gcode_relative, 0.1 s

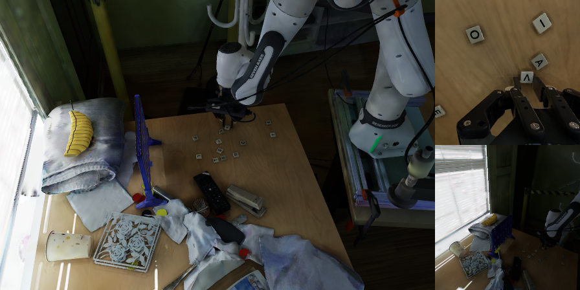R 496 -82 16, 0 -1 -100, 99 -17 0, 28. Camera 483 876 1020, 4 -65 -76, -100 -6 0

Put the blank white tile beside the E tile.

G91 G1 X0.0 Y0.0 Z0.0 A-0.3 B0.1 C0.0 S28.1
